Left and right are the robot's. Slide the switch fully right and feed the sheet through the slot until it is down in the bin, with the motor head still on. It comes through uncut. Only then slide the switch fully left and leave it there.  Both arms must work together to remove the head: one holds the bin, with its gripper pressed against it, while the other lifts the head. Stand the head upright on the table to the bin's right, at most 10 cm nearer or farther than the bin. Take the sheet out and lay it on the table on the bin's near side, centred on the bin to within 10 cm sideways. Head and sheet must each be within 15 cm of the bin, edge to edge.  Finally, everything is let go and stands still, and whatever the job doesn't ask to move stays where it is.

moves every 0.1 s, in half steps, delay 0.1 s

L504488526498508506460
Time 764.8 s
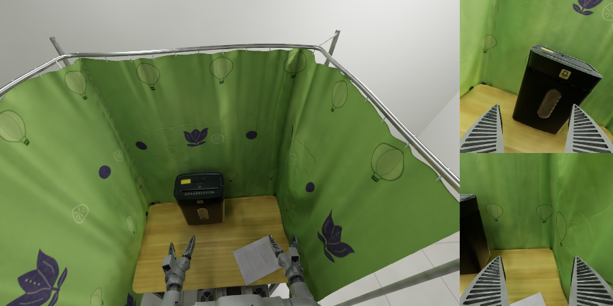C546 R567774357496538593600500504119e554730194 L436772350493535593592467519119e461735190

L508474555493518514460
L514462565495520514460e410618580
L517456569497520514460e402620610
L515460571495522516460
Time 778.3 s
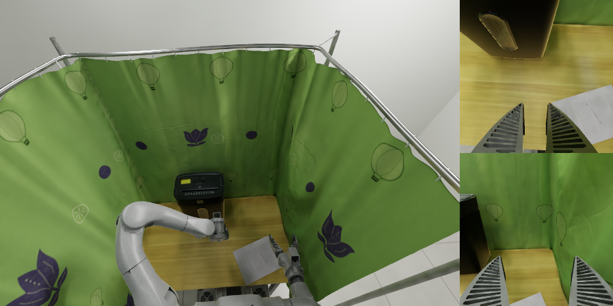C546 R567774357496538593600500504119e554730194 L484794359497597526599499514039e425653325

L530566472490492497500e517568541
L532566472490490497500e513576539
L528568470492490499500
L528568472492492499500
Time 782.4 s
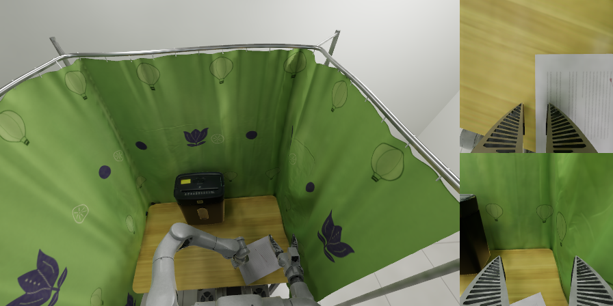C546 R567774357496538593600500504119e554730194 L512852337500600500592500539039e445714336

L504508500
L508508501
L506506500
L508506501
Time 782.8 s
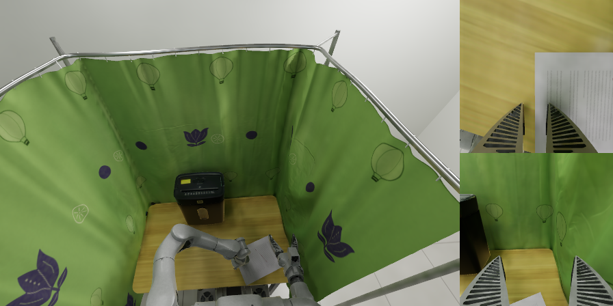C546 R567774357496538593600500504119e554730194 L512854337500600500592501540039e446715336

L508508501
L510508501500498500500
L508506501
L504504500
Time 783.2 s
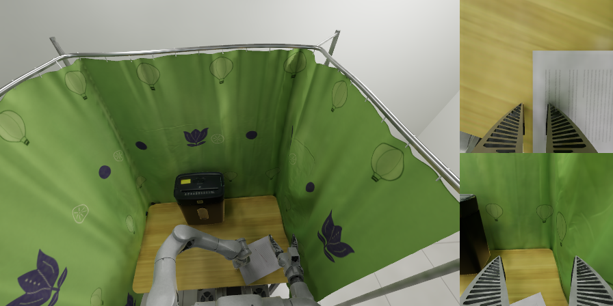C546 R567774357496538593600500504119e554730194 L514855337500600500592501540039e448716336

L500504502
L500504502
L500504502
L500506502
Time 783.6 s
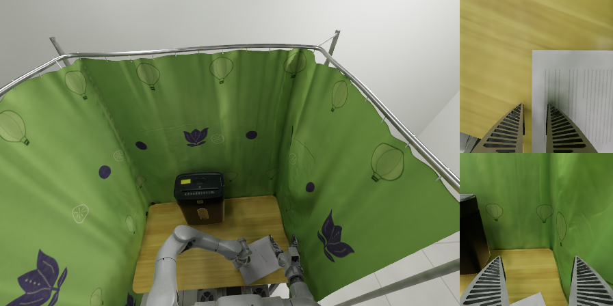C546 R567774357496538593600500504119e554730194 L514856337499600500591501541039e448717336

L500506500
L500506498
L500506500
L500506500
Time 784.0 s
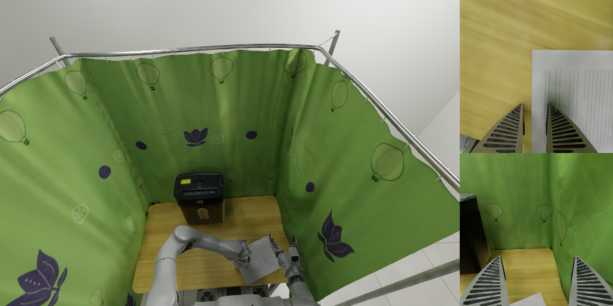C546 R567774357496538593600500504119e554730194 L514857337499600500591501541039e448717335

L502506500
L502506500
L500506500
L500506500
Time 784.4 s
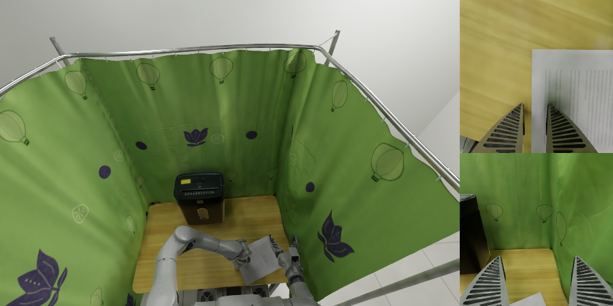C546 R567774357496538593600500504119e554730194 L514857337499600499591501541039e449718335

L500500500
hold
L500498500
hold
L498500500500500500461
L498500502500500500461
L498500502500500500481
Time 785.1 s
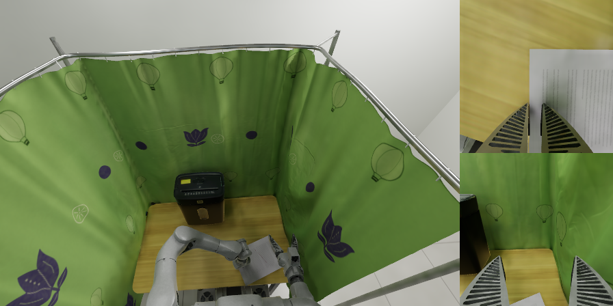C546 R567774357496538593600500504119e554730194 L514857337499600499591501541008e448718335

L500500502500500500493
L500500502500500500493
L500500502500500500493
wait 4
L496454506500516500493
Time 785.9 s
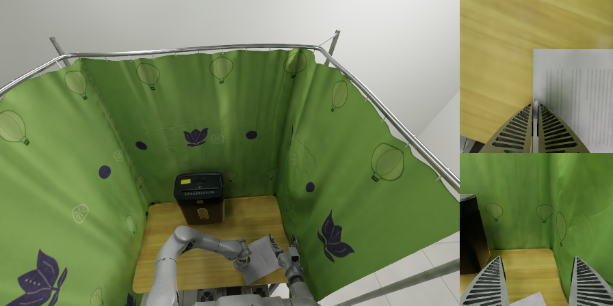C546 R567774357496538593600500504119e554730194 L513856337499600499592501539008e447714336

L491410511500532500493
L489386521502538500493
L486384525502540500493
L484384525502540502493
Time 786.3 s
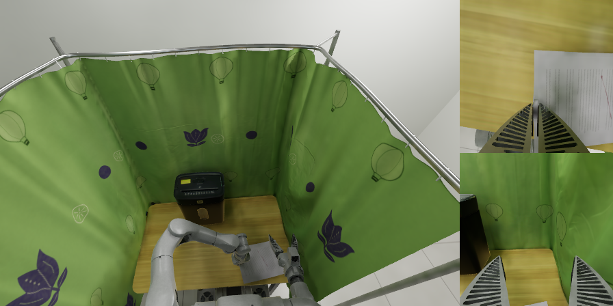C546 R567774357496538593600500504119e554730194 L512838339500600499599500517008e444701338

L482384523502538502493e494376504
L478384527504538504493
L478382531504540504493
L474384532504540504493
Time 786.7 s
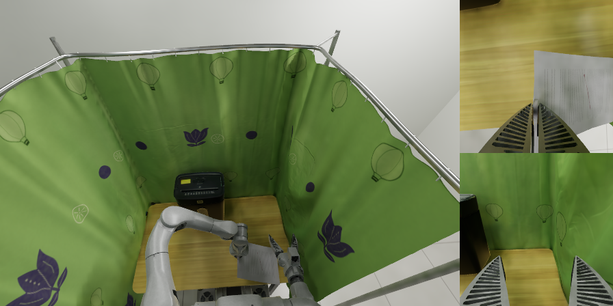C546 R567774357496538593600500504119e554730194 L509815343498600500599502489008e442679338

L469386536506538506493
L463390540509536509493e488402467
L459390541509536509493
L455394543511534511493
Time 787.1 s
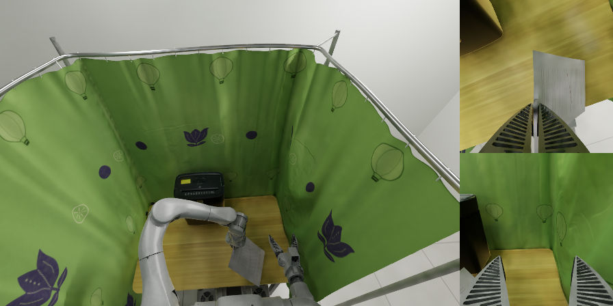C546 R567774357496538593600500504119e554730194 L502794350494600506593508463008e440661332

L451396549511532511493
L448400553513530513493
L446402556515530513493e498420448
L444402558517530513493e496424444
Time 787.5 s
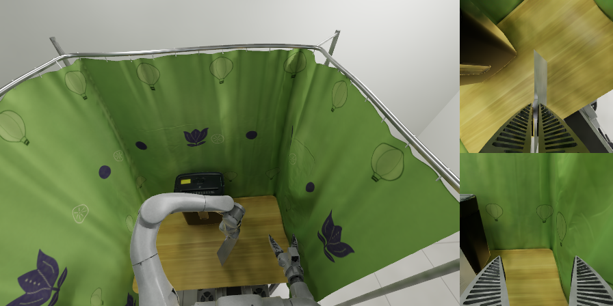C546 R567774357496538593600500504119e554730194 L492775359489598516581518445008e437646324

L446400558517530513493
L446402556517530511493
L446406552515530511493e475452448
L445408548513530513493e478454446
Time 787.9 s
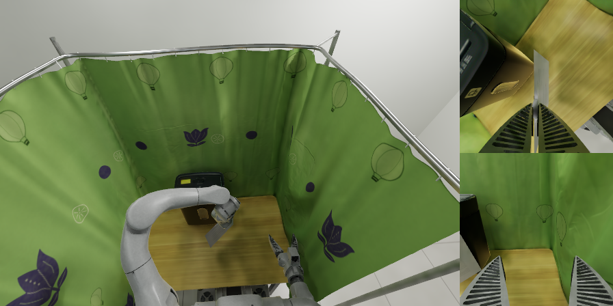C546 R567774357496538593600500504119e554730194 L482756370486594530565531431008e433636315

L444402552515530513493
L446404552515530511493
L443410548513528511493e444496468
L441416544511528513493e462474445
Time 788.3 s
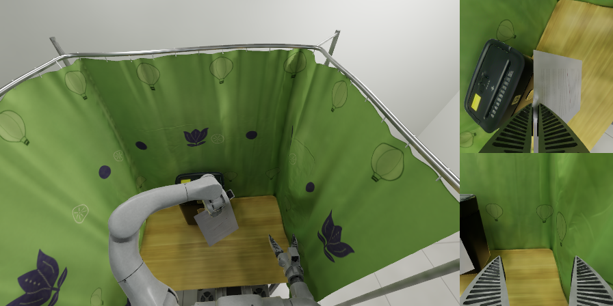C546 R567774357496538593600500504119e554730194 L471736382486589543545545423008e426631306

L445412542513528513493
L443400546515530513493
L441392548515532513493e444480416
L442392554517532513493e448484416
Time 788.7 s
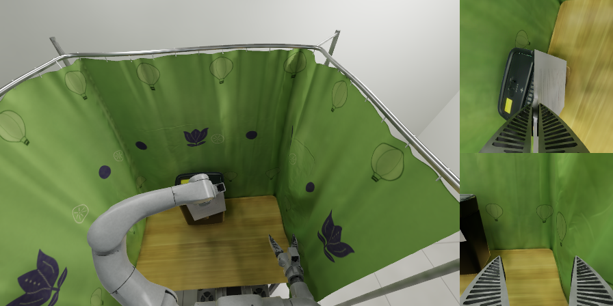C546 R567774357496538593600500504119e554730194 L461721391487584553528554421008e419627295

L450388561519534513493e456484415
L461392566521530511493e469486430
L475402568521524509493e479490448
L493424566520514503493
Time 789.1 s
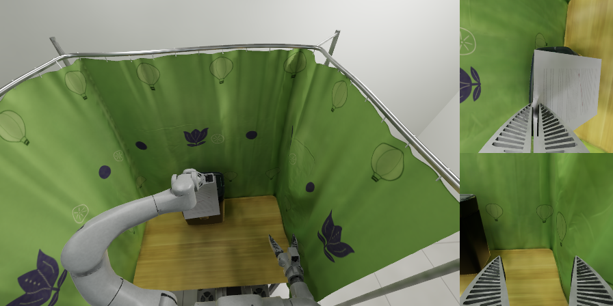C546 R567774357496538593600500504119e554730194 L453703404491575565510566425008e414625285

L499440568520508501493
L499452568518506501493
L499462568516506501493
L498478562510506501493
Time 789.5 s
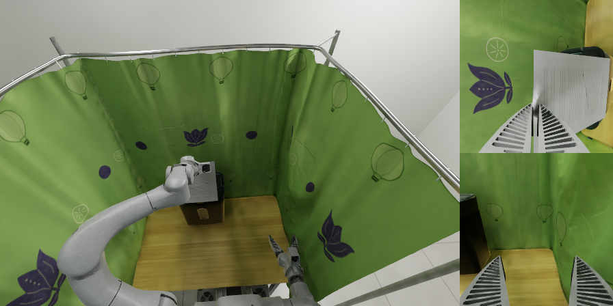C546 R567774357496538593600500504119e554730194 L452692418493566575506575434008e414625286

L498490558
L500500552
L503504550
L502508528
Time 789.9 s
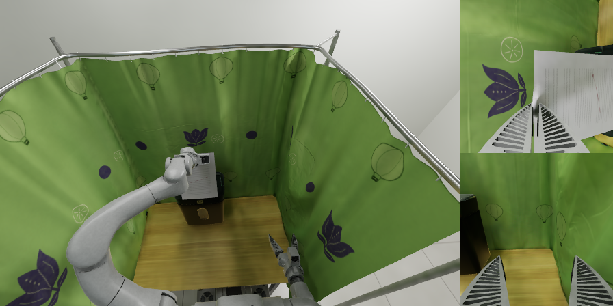C546 R567774357496538593600500504119e554730194 L451689429494564576506577436008e416626290

L502508524
L502506530
L502506530e506512526
L501506518e501510518
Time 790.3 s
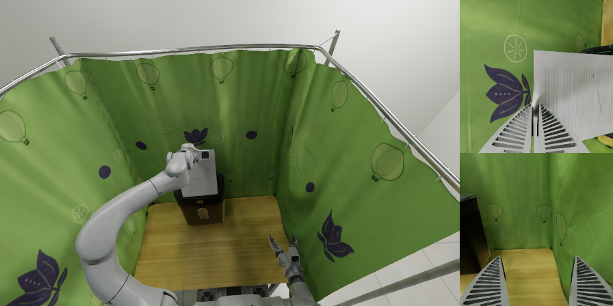C546 R567774357496538593600500504119e554730194 L451689434494564576505577436008e418627294

L501508514
L501504516
L503504514
L503504512
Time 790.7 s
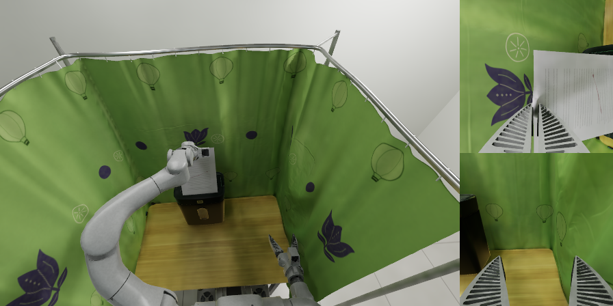C546 R567774357496538593600500504119e554730194 L450690437494565576506576436008e419628297

L503504512
L503504514
L503504514
L503504508
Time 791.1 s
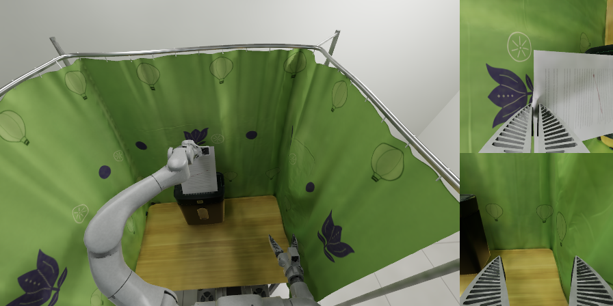C546 R567774357496538593600500504119e554730194 L450690439494565576506576436008e420628298

L504504502
L504504502
L504504502
L504504500
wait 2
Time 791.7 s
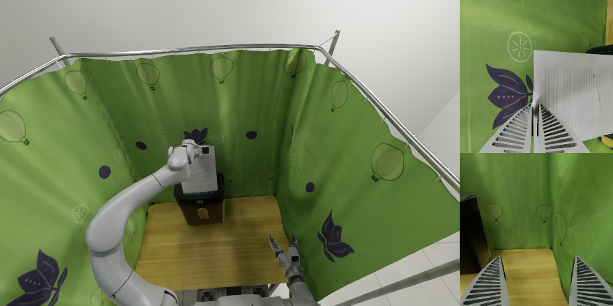C546 R567774357496538593600500504119e554730194 L450690440494565576505576436008e420628299

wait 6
L498500506
L495498510500502500493
L493498512
L493498512500502500493
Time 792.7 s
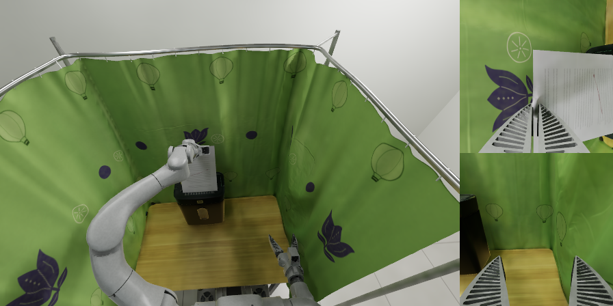C546 R567774357496538593600500504119e554730194 L450690441495565576504576435008e420629299

L493500512
L493500510500504500493
L495500508
L496498504
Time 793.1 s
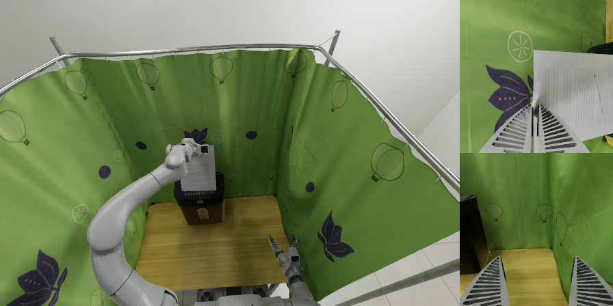C546 R567774357496538593600500504119e554730194 L449691443497565576502576435008e420629300

hold
hold
hold
L500498500500494498493
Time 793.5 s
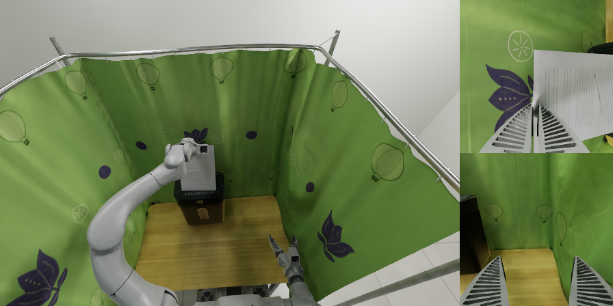C546 R567774357496538593600500504119e554730194 L449691443497565576502576435008e420629300

L504500502500488500493
L506500500500490500493
hold
hold
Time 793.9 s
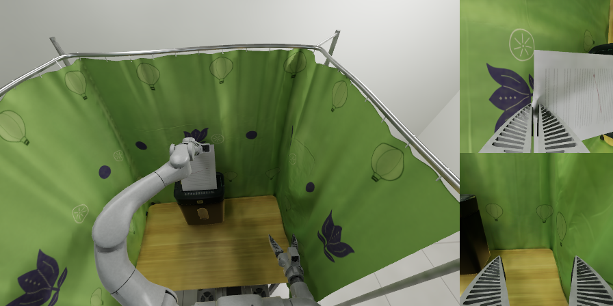C546 R567774357496538593600500504119e554730194 L450690443493565576505576436008e422629301

hold
hold
hold
hold
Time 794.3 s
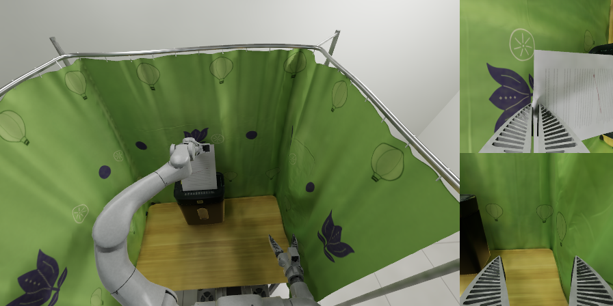C546 R567774357496538593600500504119e554730194 L450690443493565576506576436008e423629301

hold
hold
L499502484
L500506468
L501504456
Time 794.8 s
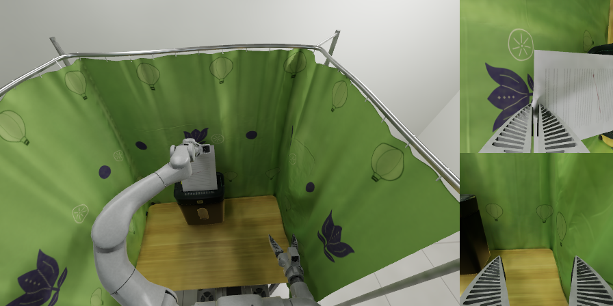C546 R567774357496538593600500504119e554730194 L450691440493565576506576435008e421628300

L501504454
L502508448
L502512442498502500493
L504512438
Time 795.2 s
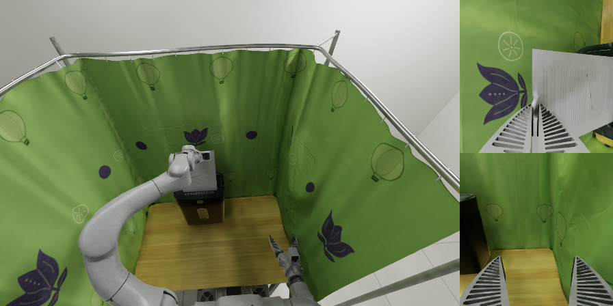C546 R567774357496538593600500504119e554730194 L451694430493565575505576435008e416628294

L502512438e464508469
L502518440496502500493e464510473
L500526442
L499542458492500499493
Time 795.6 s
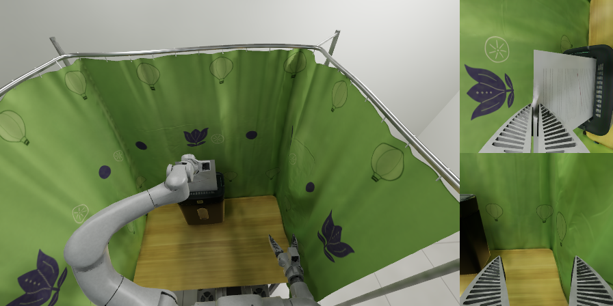C546 R567774357496538593600500504119e554730194 L451698418494567574505574433008e411629290

L500562474488500499493
L499552488490500499493
L500558494490500499493
L500568500488500499493
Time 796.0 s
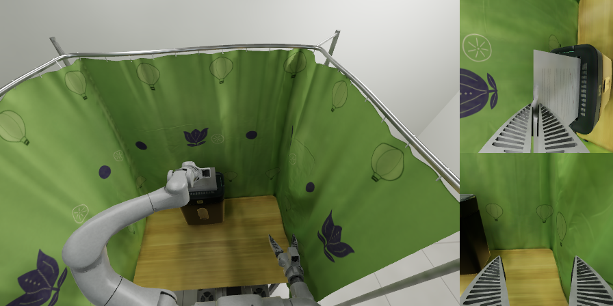C546 R567774357496538593600500504119e554730194 L452708415495572569506570429008e409631291

L498564500490500499493
L502562502490502499493
L504564502488502499493
L504560502488502499493
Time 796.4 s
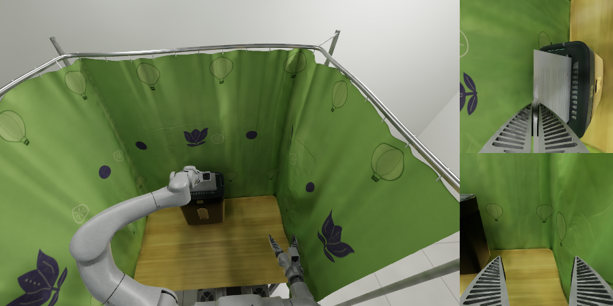C546 R567774357496538593600500504119e554730194 L451720415495577564506564423008e409633296

L504536500494502500493
L502528500496502500493
L502528502496502500493
L502530502494502500493
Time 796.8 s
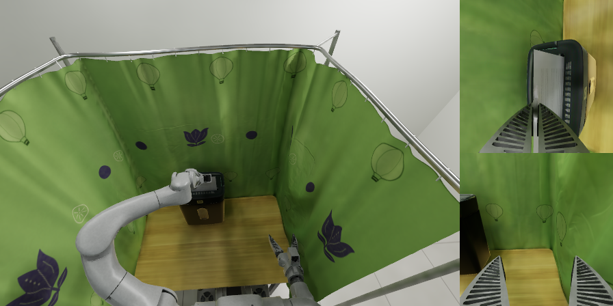C546 R567774357496538593600500504119e554730194 L451727415495580560507561421008e410635299

L502524502
L502520502
L502514502498500500493
L502514500
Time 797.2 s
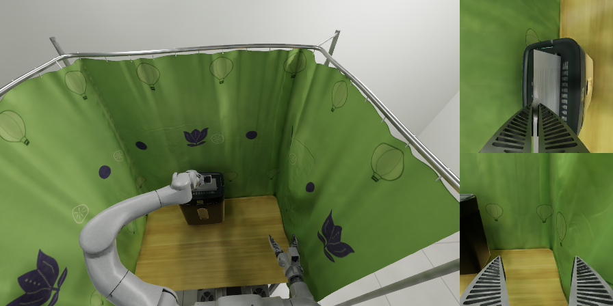C546 R567774357496538593600500504119e554730194 L451731415495581559507559420008e410636301

L502514500496502500493
L502514500
L502512502
L502508502
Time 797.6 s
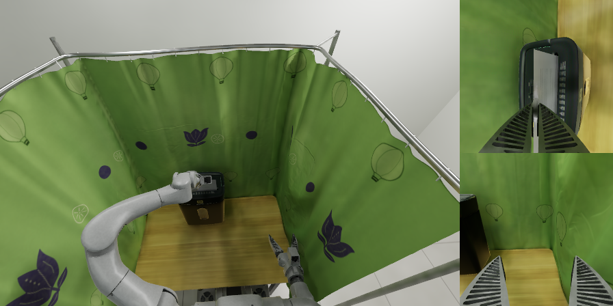C546 R567774357496538593600500504119e554730194 L451734415496582557507557418008e411637302

hold
hold
hold
hold
hold
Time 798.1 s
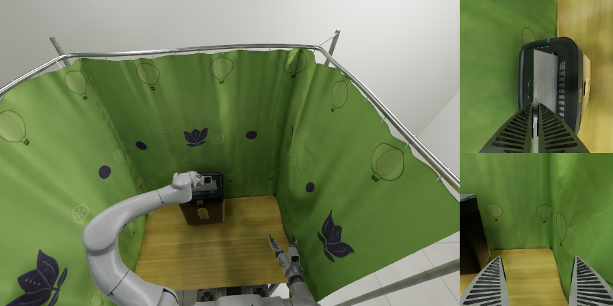C546 R567774357496538593600500504119e554730194 L451734415496582557507557418008e411637302

hold
hold
L500500500500500500514
L500500500500500500513
L500500500500500500512
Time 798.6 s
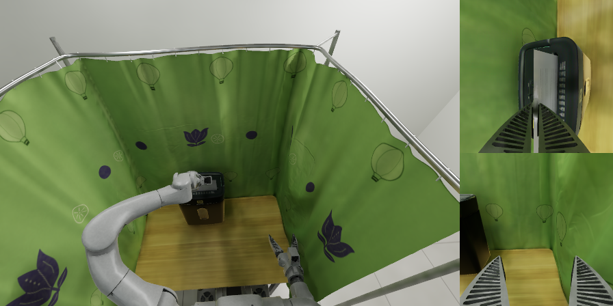C546 R567774357496538593600500504119e554730194 L451734416496582557506557418018e411637302

hold
hold
hold
hold
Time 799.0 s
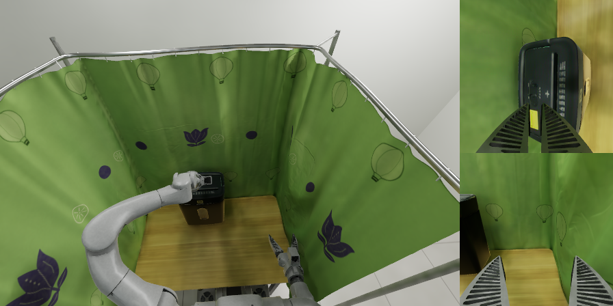C546 R567774357496538593600500504119e554730194 L451734416496582557506557418019e411637302

hold
hold
hold
hold
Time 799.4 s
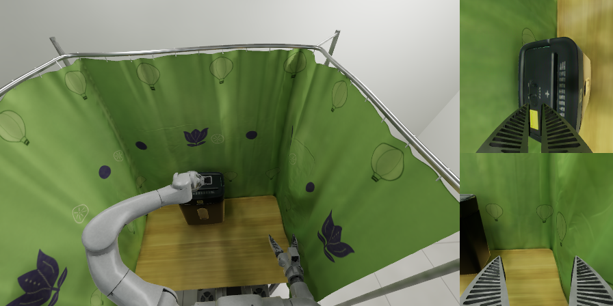C546 R567774357496538593600500504119e554730194 L451734416496582557506557418019e411637302

hold
hold
hold
hold
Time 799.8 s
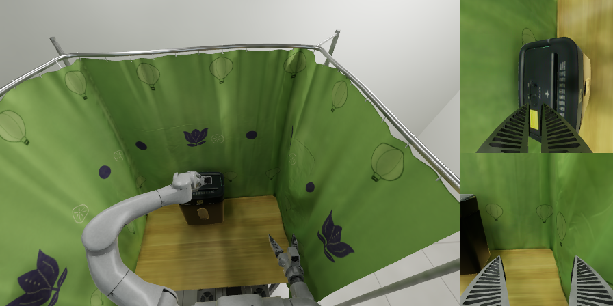C546 R567774357496538593600500504119e554730194 L451734416496582557506557418019e411637302

hold
hold
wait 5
R479490519502496500460 L511520519496500500481
R457482535504492500460 L521540540494500500481
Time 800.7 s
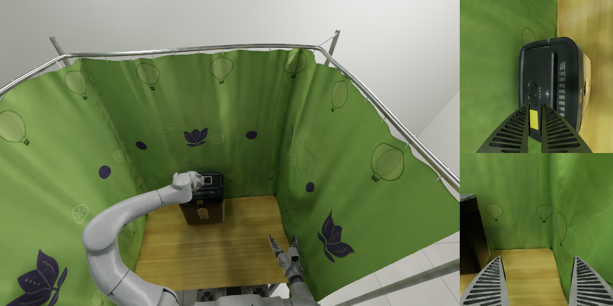C546 R566774358495538593600500505099e554732195 L452735417496582557506557418004e412638305

R457478537504494500460 L523540538494500500500
R457478539504494500465 L524544536492500499500
R451476545506492500474 L527548542492500499500
R457476539506492500500 L523544538494500500500
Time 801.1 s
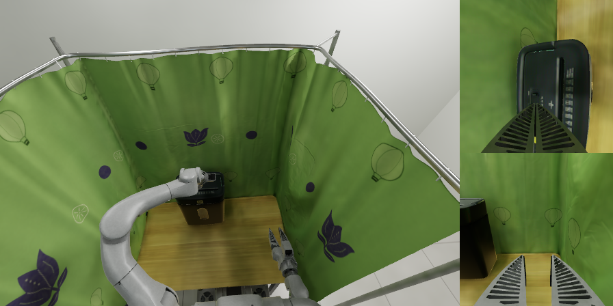C546 R556770365490535593599501510037e557741201 L456744426496585553507553416000e419641313

R457476539506492500500 L524544534494502500500
R451476545504492500500 L524546536494502500500
R459478539504494500500 L520540527
R459474541506494500500 L511534515
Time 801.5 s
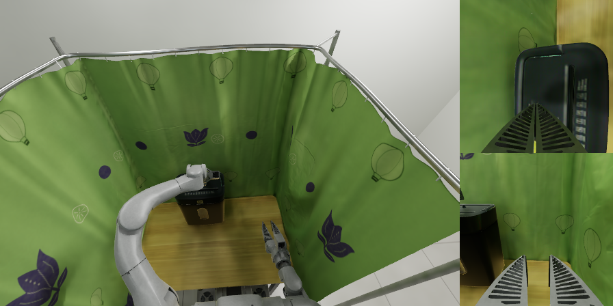C546 R547766373485533593599501515038e558751210 L460752432497586551506551414000e425646321

R453476545506492500500 L505530508
R459480539504492498500 L504524506
R459478539504492498500 L492514503
R453476543506492500500 L480508503
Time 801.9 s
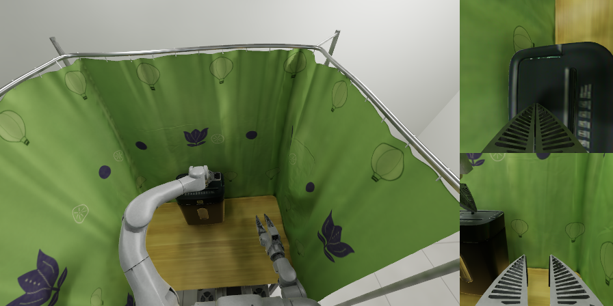C546 R538763380480530593598501521038e559760221 L460757433497586550506550414000e426649323

R461478537506494500500 L478506500e480512501
R461478539504494500500 L476502500e478510497
R457480539504494500500 L470504494
R461478539506494500500 L470502494
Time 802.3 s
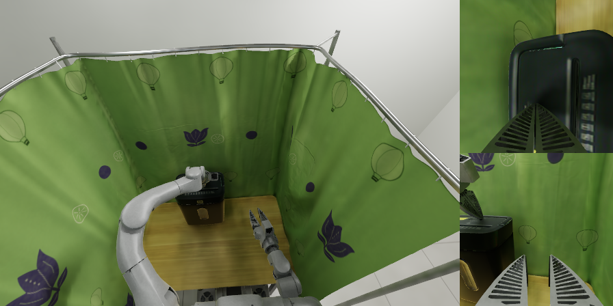C546 R528758388475527593597501526038e558766232 L455758434497586551506551414000e423650322

R478488523 L482500495
R481490519502496498500 L486500497
R479492519 L486500497
R479490519502496500500 L484500497
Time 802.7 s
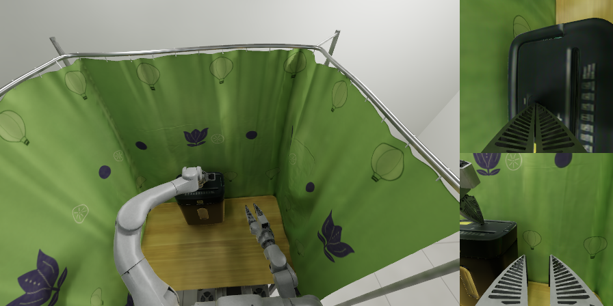C546 R524756392472525593596500528038e557769239 L452758433497586551506551414000e421650321

R483492515 L486500497
R485494511 L488500497
R487494509 L490500497
R491496509500498500500 L492500497
